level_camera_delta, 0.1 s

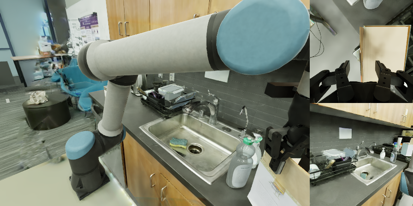R 282 250 240, 0 100 1, 100 0 -1, 50. Camera 695, 0 41 91, 100 0 0

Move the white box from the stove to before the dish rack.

R499518501500500500499
